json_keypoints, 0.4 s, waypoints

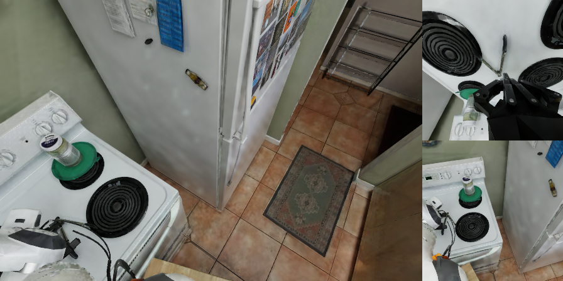R 115 580 115, 20 31 -93, -85 53 -1, 0. Camera 130 35 878, 53 14 -84, 26 -97 0
{"arm": {"points": [90.3, 543.6, 226.5, 123.3, 575.0, 115.0, 106.3, 585.6, 114.7]}}

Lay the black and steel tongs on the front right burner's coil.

{"arm": {"points": [85.4, 545.3, 223.4, 117.9, 578.4, 112.2, 100.5, 588.9, 112.1]}}
